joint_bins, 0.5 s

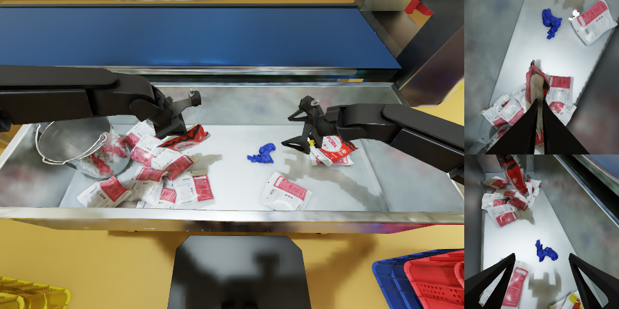R joints -42 49 65 -91 -45 30 22, 545 -140 255, 32 71 -63, 94 -32 11, 89. L joints 76 -48 -105 100 68 -10 -47, 530 174 267, 17 -28 -94, -93 -38 -5, 7. Torso joints 103. Base. Camera 217 25 682, 50 1 -87, 1 -100 -1

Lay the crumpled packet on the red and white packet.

117 104 128 163 128 184 79 230 128 143 139 98 125 61 161 0 128 128 128 128
